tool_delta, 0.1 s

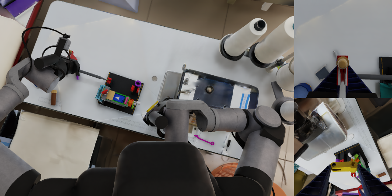R 28 973 137, -14 97 21, -74 4 -67, 59. L -314 1051 358, 18 84 51, 95 -1 -32, 12. Camera 1159, 0 98 18, 100 0 0

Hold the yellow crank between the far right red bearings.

R486499507504500495460 L500500500500500500488
